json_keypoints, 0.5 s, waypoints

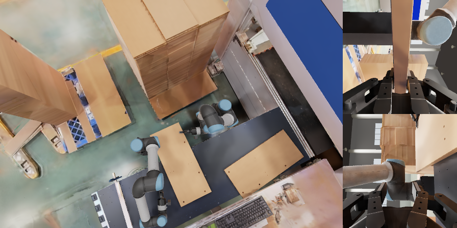R 421 -401 131, -94 34 0, 0 1 -100, 45. L 47 -18 13, -33 -94 0, 0 0 100, 17. Camera 196 -194 1941, -18 8 -98, 42 91 0
{"right": {"points": [533.5, -442.5, 131.2, 420.7, -401.4, 163.7, 420.9, -401.1, 98.6]}, "left": {"points": [87.0, 94.9, 12.4, 47.2, -18.3, 31.4, 47.3, -18.3, -6.1]}}

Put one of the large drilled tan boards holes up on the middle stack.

{"right": {"points": [554.0, -329.6, 129.2, 432.8, -302.2, 133.4, 447.9, -302.6, 70.2]}, "left": {"points": [-104.8, 137.7, -67.0, -131.9, 20.4, -63.2, -127.4, 20.5, -82.7]}}
